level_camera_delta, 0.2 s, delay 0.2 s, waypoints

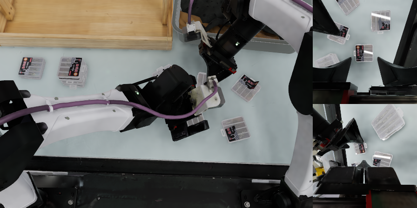R 136 624 304, -58 71 -39, 5 51 86, 0. L 80 664 224, 68 72 16, 21 3 -98, 87. Camera 708, -1 93 36, 100 1 0

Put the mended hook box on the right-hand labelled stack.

R491502499500499505500 L500510500494498498501
